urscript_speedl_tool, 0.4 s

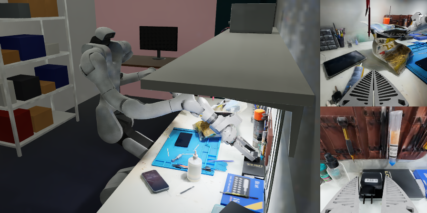R 437 654 1132, 74 62 -27, -35 0 -94, 70. L 224 618 1707, 68 46 -58, -65 0 -76, 0. Base. Camera 709, 0 34 94, 100 0 0

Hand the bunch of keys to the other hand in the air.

speedl(in_tool([0.000, 0.000, 0.000, 0.00, 0.00, 0.00]), a=5) # right
rq_move(104) # right
speedl(in_tool([-0.075, -0.109, -0.046, 0.46, -0.31, -0.24]), a=5) # left
rq_move(95) # left
set_base([0.000, 0.000, 0.000])
